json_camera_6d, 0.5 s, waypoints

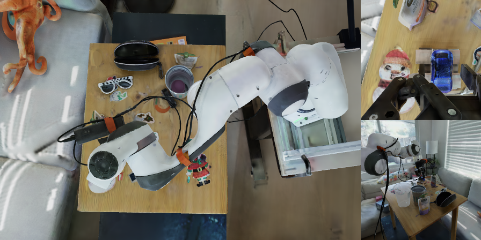R -204 96 1160, -8 -3 100, 95 -29 7, 57. Camera 1235, 0 -20 -98
{"arm": {"position": [-0.204, 0.096, 1.160], "rotation": [-0.290, -0.956, -0.052, 0.954, -0.293, 0.068], "gripper": 0.057}}

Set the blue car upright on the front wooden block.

{"arm": {"position": [-0.189, 0.081, 1.109], "rotation": [-0.292, -0.955, -0.052, 0.953, -0.295, 0.064], "gripper": 0.057}}
